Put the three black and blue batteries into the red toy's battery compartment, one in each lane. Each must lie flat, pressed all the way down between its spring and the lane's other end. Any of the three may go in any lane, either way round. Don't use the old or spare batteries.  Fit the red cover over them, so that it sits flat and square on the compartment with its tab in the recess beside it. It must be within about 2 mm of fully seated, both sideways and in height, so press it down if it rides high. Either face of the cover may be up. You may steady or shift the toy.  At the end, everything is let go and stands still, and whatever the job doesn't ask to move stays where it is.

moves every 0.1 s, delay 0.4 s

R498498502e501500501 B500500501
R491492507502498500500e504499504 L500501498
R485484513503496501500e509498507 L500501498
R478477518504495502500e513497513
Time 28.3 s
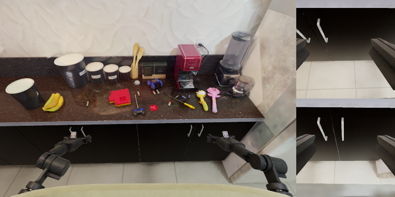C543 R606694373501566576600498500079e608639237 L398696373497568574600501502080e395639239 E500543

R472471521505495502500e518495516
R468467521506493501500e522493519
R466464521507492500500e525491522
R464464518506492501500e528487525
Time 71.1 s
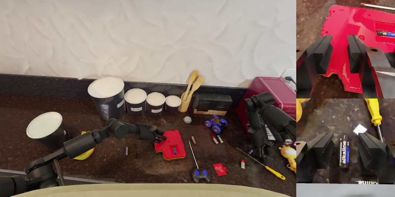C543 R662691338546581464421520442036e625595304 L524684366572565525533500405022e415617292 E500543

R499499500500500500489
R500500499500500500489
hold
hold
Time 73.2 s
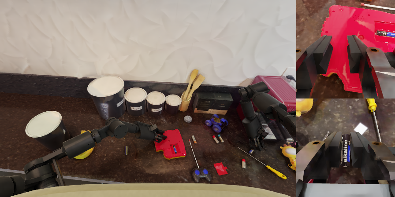C543 R652678348547581464421520442013e609580315 L521679368572565524532500405022e411614295 E500543

R493495511
R494495511
R495496509500501500490
R497499505
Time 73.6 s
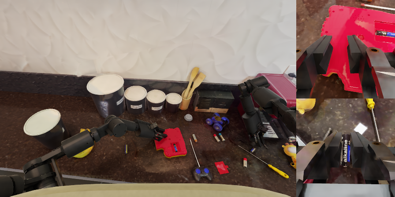C543 R647677346546581463420520443013e604583312 L519680365573564523531500405022e406620294 E500543

R499502502
L499498499
Re503498499 L499498499
Re504497499 L499498499
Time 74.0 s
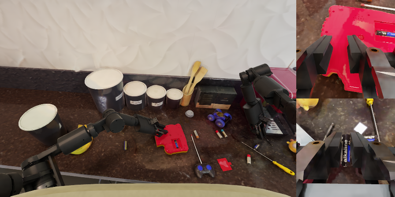C543 R651663354547581464421520443013e610575317 L526668366573564525532500405022e413616295 E500543

Re505498499 L498498500
Re505498499 L498498499
Re506498499 L499498499
Re506498498 L499498500
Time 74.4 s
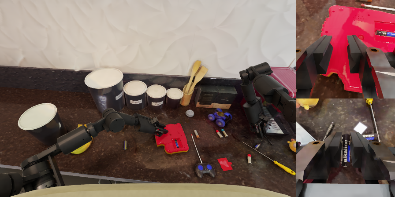C543 R651662354546581464420520443013e609574317 L526667366573564525532500405022e413615295 E500543

Re506498498 L499498499
Re507498498 L499497499
Re507498498 L499498499
Re508498498 L499498499
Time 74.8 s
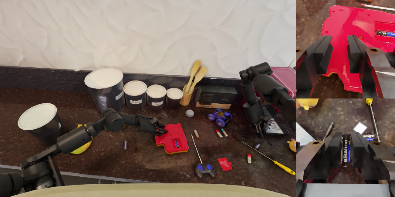C543 R651662354546581464420520443013e608574317 L526667366573564525532500405022e413616295 E500543

Re508498498 L499498499
Re508498498 L499498499
Re509498497 L499497500
Re509498497 L499498500
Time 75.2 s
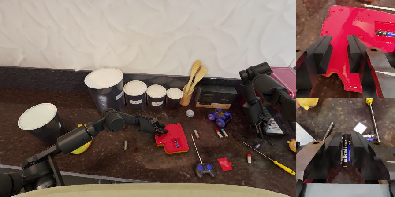C543 R651662354546581464420520443013e608574318 L526667366573564525532500405022e413615295 E500543

Re509498497 L499498499
Re509498497 L499497499
Re509498497 L499498499
R500500503e500501500 L499498499
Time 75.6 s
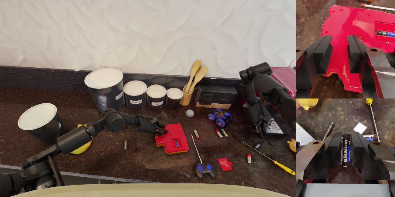C543 R651662354546581464420520443013e608574318 L526667366573564525532500405022e413615295 E500543

R499496512503499499490e500502500 L499498499
R496491523507498499490e500501499 L499498499
R492486533510496499490e502502498 L499498500
R486483540512494499490e504504497 L499498500
